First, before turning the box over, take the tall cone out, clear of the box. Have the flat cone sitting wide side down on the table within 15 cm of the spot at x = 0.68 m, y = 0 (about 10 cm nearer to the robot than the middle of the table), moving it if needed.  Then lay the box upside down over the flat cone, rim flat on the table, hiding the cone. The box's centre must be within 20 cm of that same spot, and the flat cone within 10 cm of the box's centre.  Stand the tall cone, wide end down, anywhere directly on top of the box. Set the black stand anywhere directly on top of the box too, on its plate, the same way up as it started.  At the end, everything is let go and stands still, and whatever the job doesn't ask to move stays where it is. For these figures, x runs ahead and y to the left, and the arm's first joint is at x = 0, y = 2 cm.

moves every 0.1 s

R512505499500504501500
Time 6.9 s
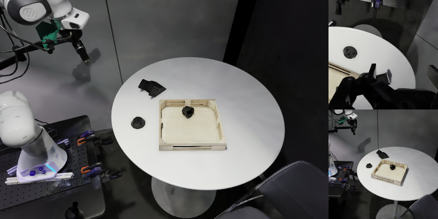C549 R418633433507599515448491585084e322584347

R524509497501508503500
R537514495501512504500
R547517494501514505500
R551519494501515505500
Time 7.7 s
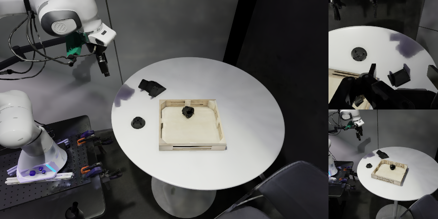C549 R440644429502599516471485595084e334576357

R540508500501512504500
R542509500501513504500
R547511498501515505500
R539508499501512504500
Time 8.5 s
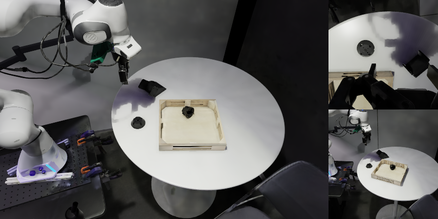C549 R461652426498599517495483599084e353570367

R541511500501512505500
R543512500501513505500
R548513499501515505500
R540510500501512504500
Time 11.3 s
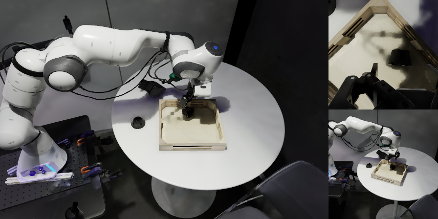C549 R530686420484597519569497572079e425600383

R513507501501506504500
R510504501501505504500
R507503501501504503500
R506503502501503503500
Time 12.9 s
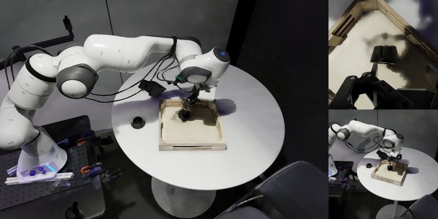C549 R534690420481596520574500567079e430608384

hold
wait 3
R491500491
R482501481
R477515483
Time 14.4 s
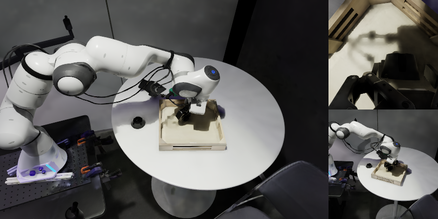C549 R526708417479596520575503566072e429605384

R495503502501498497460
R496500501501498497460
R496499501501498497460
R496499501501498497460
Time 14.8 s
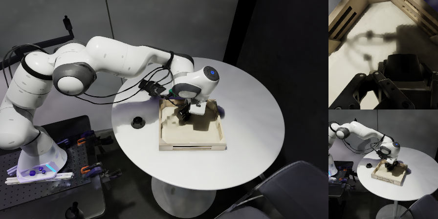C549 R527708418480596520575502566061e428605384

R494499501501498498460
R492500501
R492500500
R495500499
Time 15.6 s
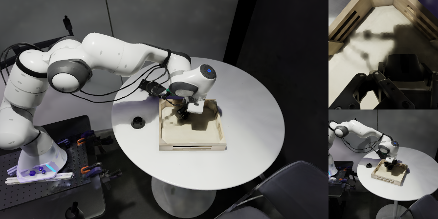C549 R525705418482596521574499568061e426601384

R500454499
R499455499
R499460498
R501475496498501503490
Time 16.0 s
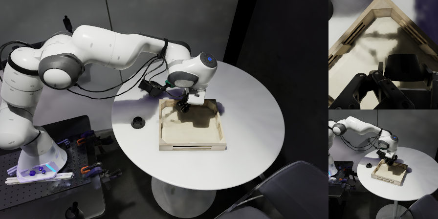C549 R525692419483596522573497569061e422597383

R502488495497502503490
R503498495497502503490
R503501495497502503490
R503502495497502503490
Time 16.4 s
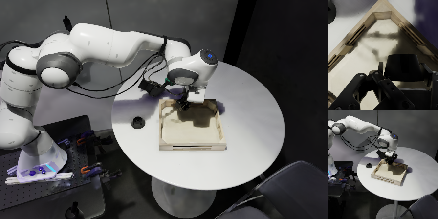C549 R524690419483596522573497569061e421596383

R503502495497502503490
R505501496497501502490
R507501498
R507500500
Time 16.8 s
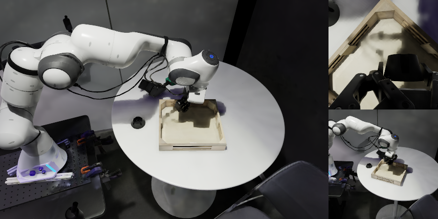C549 R524691418481596521574500568061e422597383

R506500501
R504499501
R501499501
hold
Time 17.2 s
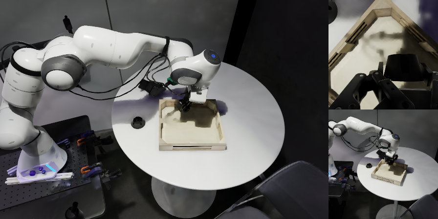C549 R526691418481596520574501568061e424598383

hold
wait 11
R497493510500498500490
R496486521500497500490
R495483535500495500490
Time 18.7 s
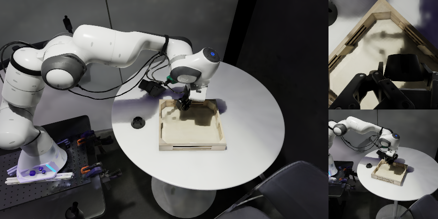C549 R525690420481596520573501569061e423598384

R495482544500494500490
R497484549500493500490
R498491549500493500490
R501499549500494500490
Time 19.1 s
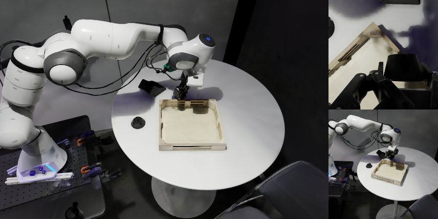C549 R521685433479596518568501574061e422598388

R503506549501494500490
R506509537501496500490
R507514536500495500490
R507517537500495501490
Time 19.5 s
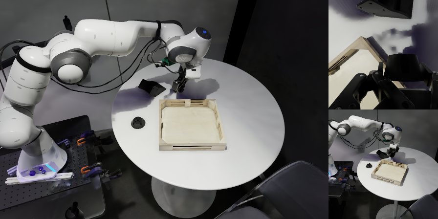C549 R519686447479596517563500578061e423602393

R506520543501494501490
R507517536501496500490
R507525533501496500490
R508529528501496500490
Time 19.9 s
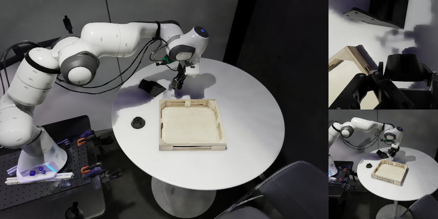C549 R518691457477596515558501581061e425607397

R509532527501495500490
R510527522501496500490
R511526518502497499490
R511524513502498499490
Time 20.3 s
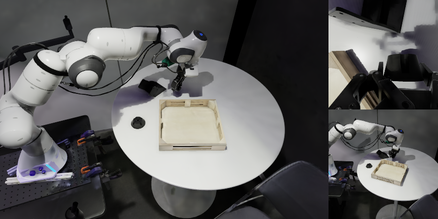C549 R517699462475596513555503583061e428613400

R511521510502498499490
R512519510502498498490
R512518510503498498490
R512514509503498498490
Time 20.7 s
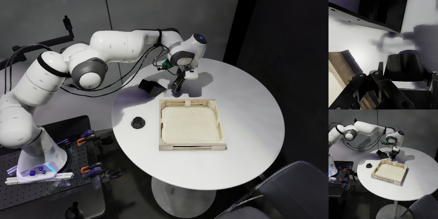C549 R517703463474596513555504583061e429616401

R512513508503498498490
R512513507503498497490
R512514507503498497490
R511515507503498497490
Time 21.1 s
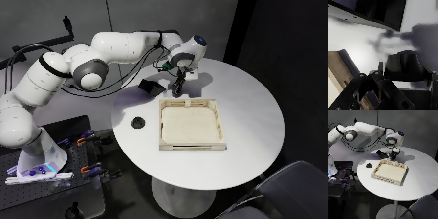C549 R517705463475596513555503584061e429617402

R510513506503499498490
R509511506503499498490
R509508506503499498490
R509506506503499498490
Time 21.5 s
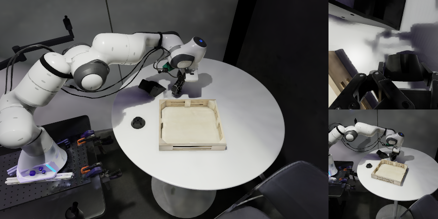C549 R518707463475596513555503584061e429618402

R508506506503499498490
R508506506503499498490
R507505505
R505504503
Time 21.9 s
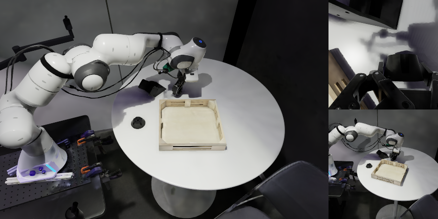C549 R519708464476596514554501584061e430618402

R504502501
R503500500
R502499500
hold
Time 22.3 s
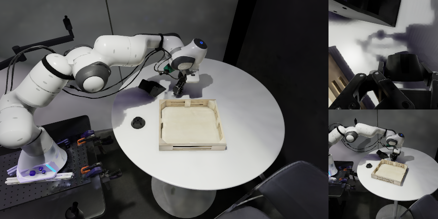C549 R520708464477596515554500584061e430619402

hold
hold
hold
hold
hold
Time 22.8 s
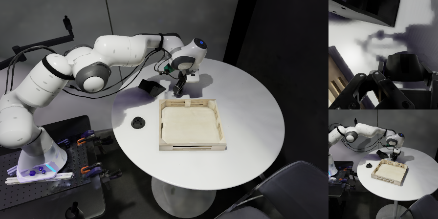C549 R520708465477596516554499584061e430619402

R499500499499500501523
R499500499499500501523
R499500499499500501523
R498500499499500501517
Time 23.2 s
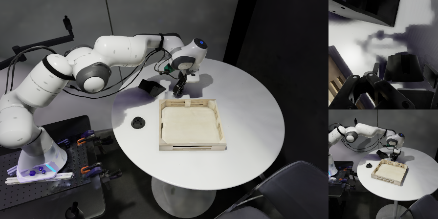C549 R520708465477596516554499584079e431620402

R498500499499500501509
hold
hold
hold
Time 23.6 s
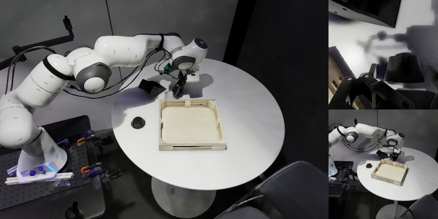C549 R520708465476596515554500584084e431620402

hold
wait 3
R502487498
R504474497
R508462490500495496500
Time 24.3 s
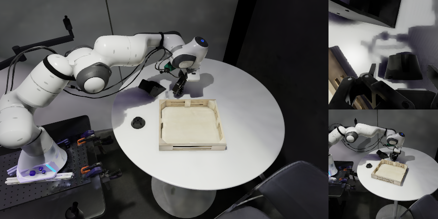C549 R520706465476596515553501585084e431620402

R511454483500489493500
R512458473499482491485
R510463465499478490485
R509471459498476490473
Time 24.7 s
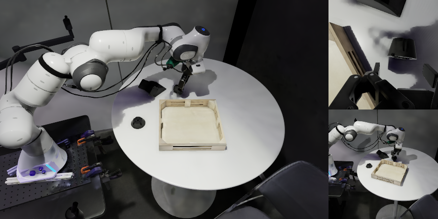C549 R526694458484598510540498592070e429616400

R507479455498475490482
R502488466499481493486
R501492469499482493482
R500495472499482493490
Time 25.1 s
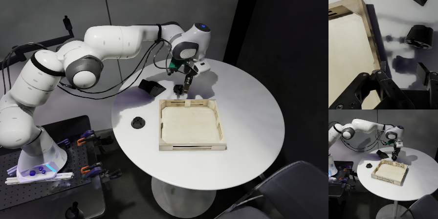C549 R530690448490599504522498598050e427610397

R501496473499483493490
R498496479500487495500
R497498481500488495500
R497499483500489495500
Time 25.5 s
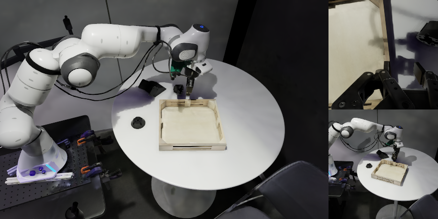C549 R532689443494600501510500599044e426607396

R497501484500489495500
R496501485500490496500
R495500488501492497500
R495501489501493497500
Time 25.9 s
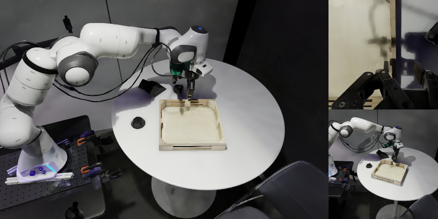C549 R533691440496600499504501600044e425605395

R495502490501493497500
R496504490501493497500
R495503491501494497500
R495501493501495498500
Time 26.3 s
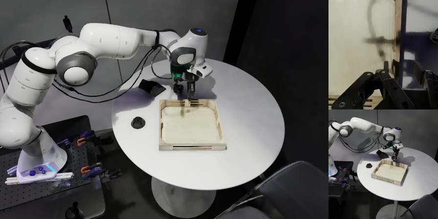C549 R533692439498600499500501600044e425604394

R494499494501496498500
R494497495501497498500
R495496496502497498500
R495496496502497498500
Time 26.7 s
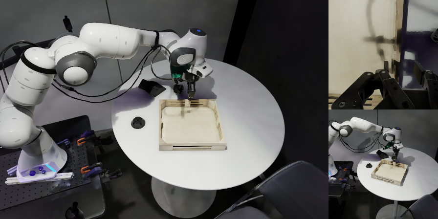C549 R534692439500600499499501600044e424603394

R493498495
R490503495
R490509497
R492511499
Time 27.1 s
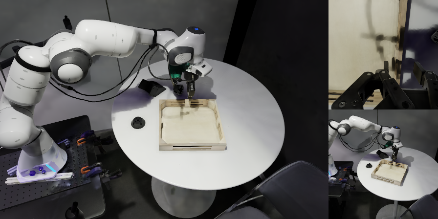C549 R532690437501600500497500600044e422600393

R495510501
R498506503
R501501503
R502499503
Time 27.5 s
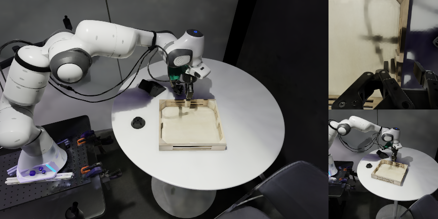C549 R531692437500600499496501600044e422600393

R503498502
R503498502
R503498502
R503499502
R502499501
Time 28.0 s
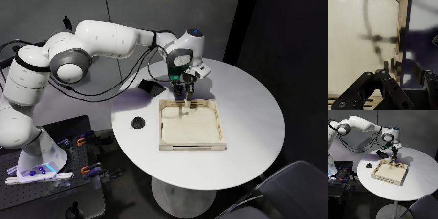C549 R531692437500600500497500600044e422600393

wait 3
R500502500
R500502500
R500502500
R500502500
hold
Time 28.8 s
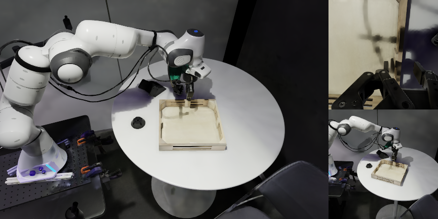C549 R532692437500600500497500600044e422600393

hold
hold
hold
hold
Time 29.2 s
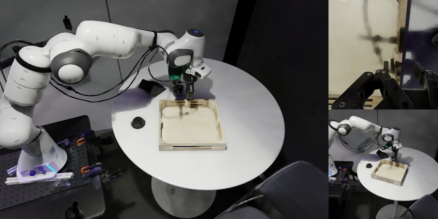C549 R532692437500600500497500600044e423601393

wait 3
R501511500
R501521500
R501533500
R502541500
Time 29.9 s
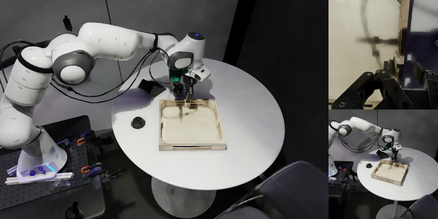C549 R531697437498600500497500600044e424603393

R504539501
R503534501
R502521501501501498460
R501509500501501497460
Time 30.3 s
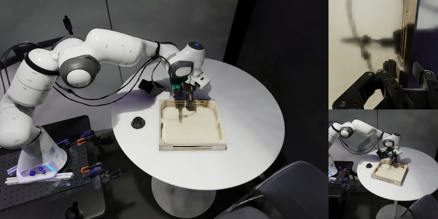C549 R532707437497600499497501600037e426606394

R501502500501501497460
R501499500501501497467
R500499500500501497476
R500499500500501498485
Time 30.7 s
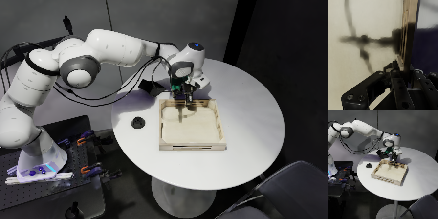C549 R532707437498600500497500600015e426607394

R500499500500501498486
R499499499500501498486
R498499499
R498499499
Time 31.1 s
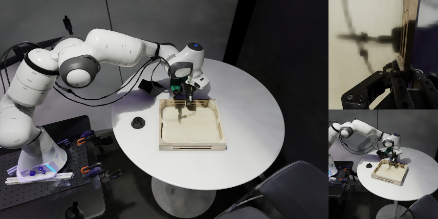C549 R532707438499600500498500600015e426606394

R498499499
R498499499
R505499492
R513498484
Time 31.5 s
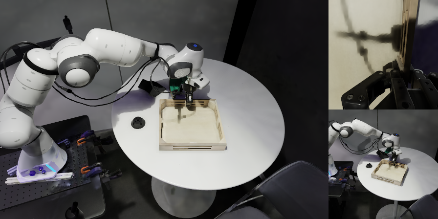C549 R532707438500600501498499600015e426606394

R522498476
R527498472
R527498477
R527498481500497501490
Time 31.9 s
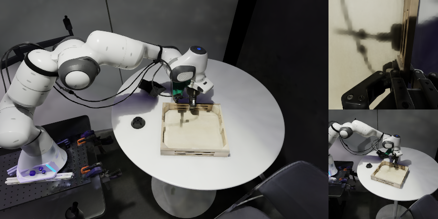C549 R537707430501600500501500600015e427607392

R524499486500496502490
R522499489500496502490
R520499491500496502490
R517500493500496502490
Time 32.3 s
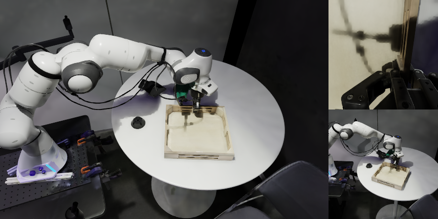C549 R542707426502600500501500600015e429609391

R515499494500496502490
R514499494500496502490
R514499493500496503490
R514499492500496503490
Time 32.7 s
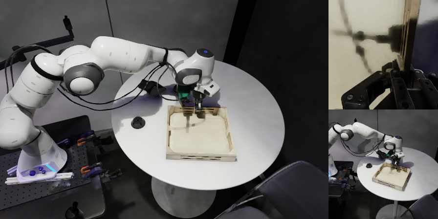C549 R544707425502600499501501600015e431611390

R514499492500497503490
R512500494501497502490
R510500496501497502490
R508500498501496502490
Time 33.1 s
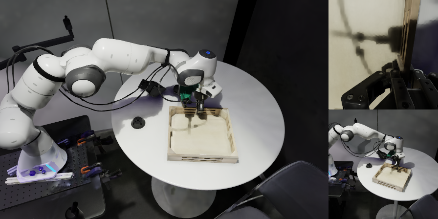C549 R545706423502600500501500600015e432613390

R507500498500496502490
R506500499500496502490
R506500499500496502490
R507499499501497502490
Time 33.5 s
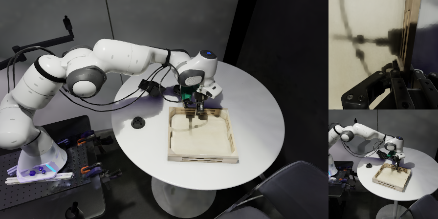C549 R545707423500600499499501600015e432614390

R509497500
R509497500
R508497500
R507497501
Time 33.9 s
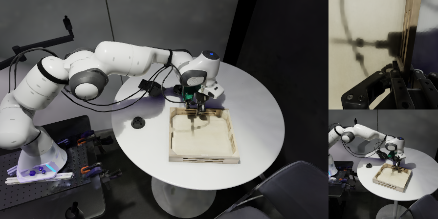C549 R546707422498600499498501600015e433616390

R505497502
R503497503
R501497503
R501497503
